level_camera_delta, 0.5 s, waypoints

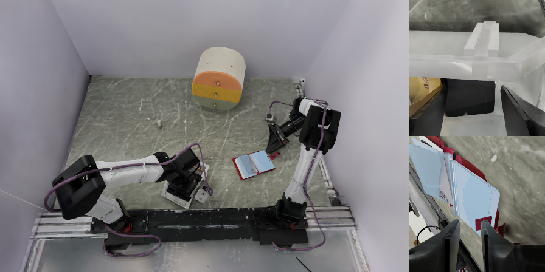R 324 900 474, -74 61 -29, 57 79 22, 23. L -42 904 301, 37 93 -7, -47 13 -87, 50. Camera 938, 4 86 51, 100 -4 0

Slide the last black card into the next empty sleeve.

R500500500500500500501 L506506509500500500501
